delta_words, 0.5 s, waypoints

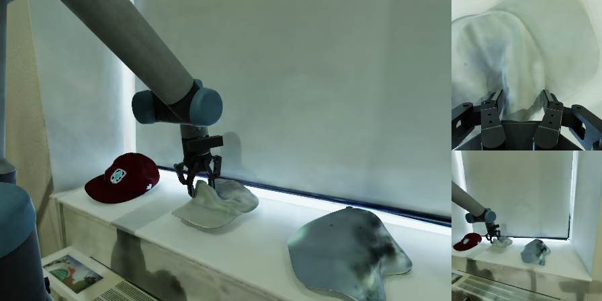R -69 262 723, 10 100 2, -88 9 -46, 48. Camera 339, 0 20 98, 100 0 0

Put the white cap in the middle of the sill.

R right 45 down 31 near 11 cw 1 close 39
